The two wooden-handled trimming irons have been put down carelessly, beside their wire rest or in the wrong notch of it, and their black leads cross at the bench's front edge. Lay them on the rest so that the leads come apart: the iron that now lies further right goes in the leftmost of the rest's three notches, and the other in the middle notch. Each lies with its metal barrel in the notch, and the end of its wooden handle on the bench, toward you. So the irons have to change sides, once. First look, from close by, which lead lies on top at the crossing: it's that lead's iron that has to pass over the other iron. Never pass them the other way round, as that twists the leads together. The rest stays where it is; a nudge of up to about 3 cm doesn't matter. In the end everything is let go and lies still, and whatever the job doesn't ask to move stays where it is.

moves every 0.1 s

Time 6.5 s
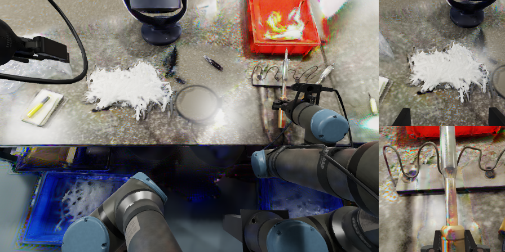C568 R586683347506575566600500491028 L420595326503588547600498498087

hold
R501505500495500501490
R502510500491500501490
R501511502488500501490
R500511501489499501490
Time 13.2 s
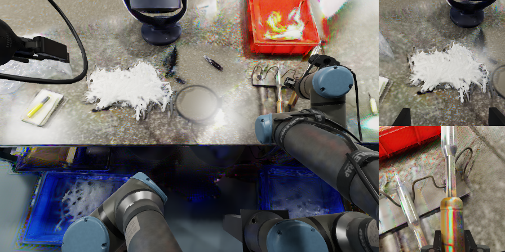C568 R592674353522585549592500460028 L420595326503588547600498498087

R393501449500460500490
R429503459501471500490
R468502479501486500490
R492500495500496500490
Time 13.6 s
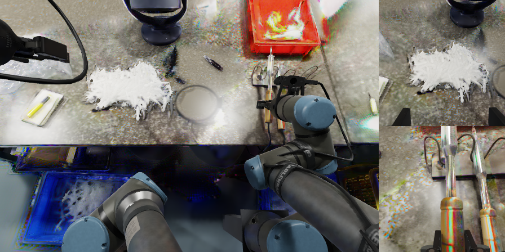C568 R569675340505584554600500491028 L420595326503588547600498498087

hold
hold
hold
hold
R499505500
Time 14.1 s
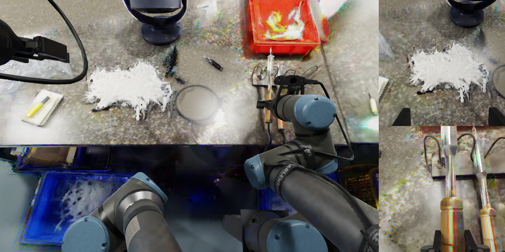C568 R569675340505584553600500491028 L420595326503588547600498498087

R499512500498500501490
R499518500497501500490
R500518500496501500490
R500512500
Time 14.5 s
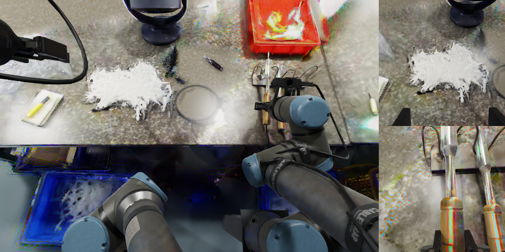C568 R568680340505586551600499490028 L420595326503588547600498498087

R500512499498500501490
R500514500497500501490
R500518499496500500490
R500517500497500500490
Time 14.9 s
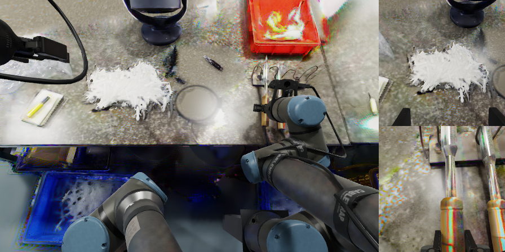C568 R568685340505588548600500490028 L420595326503588547600498498087

R500516499497500500490
R500517499497500500490
R500516499497500500490
R500510500498500500516
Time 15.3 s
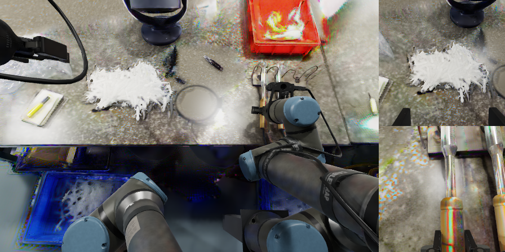C568 R568691340505589545600500490028 L420595326503588547600498498087

R500504500499500500516
R500501500500500500516
R500501500500500500510
R500488494500500500507
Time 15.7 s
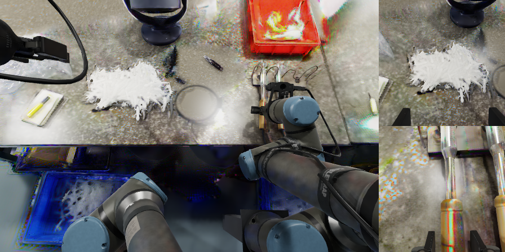C568 R568691340505589544600500490044 L420595326503588547600498498087

R500475490499500500508
R501457485499500500515
R502452483498499500508
R506447480498499501513
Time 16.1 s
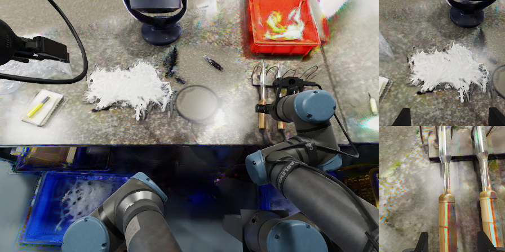C568 R569676334504590542600499491060 L420595326503588547600498498087

R509449479497498501505
R512449478496499501510
R512449478495498500506
R512449478495499500510
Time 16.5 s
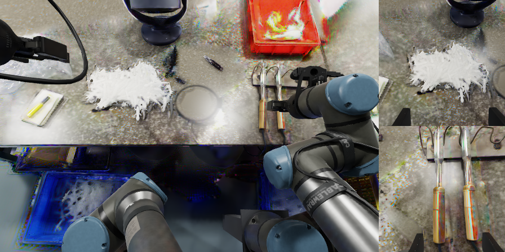C568 R573660327503592538600500492070 L420595326503588547600498498087

R512450478496498500505
R511452479496499501509
R511455480496499501500
R507473488
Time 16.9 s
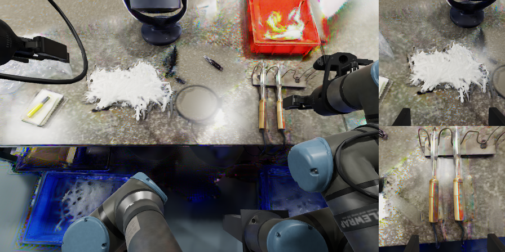C568 R577641319502595532600500494079 L420595326503588547600498498087

R503489495
hold
hold
hold
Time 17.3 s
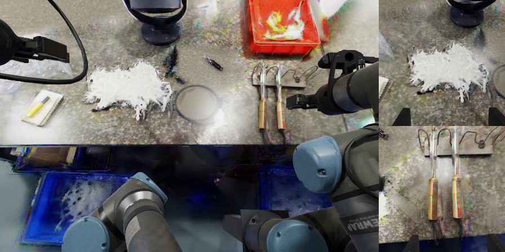C568 R578639318502595532600500494079 L420595326503588547600498498087

hold
hold
hold
hold
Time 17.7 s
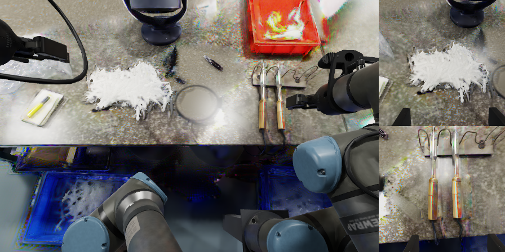C568 R578639318502595532600500494079 L420595326503588547600498498087

hold
hold
hold
hold
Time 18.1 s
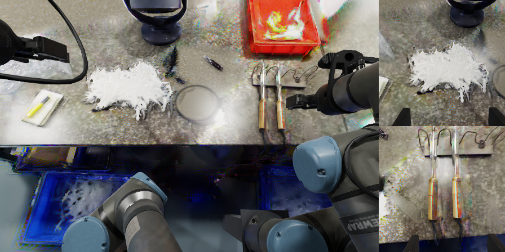C568 R578639318502595532600500494079 L420595326503588547600498498087

done
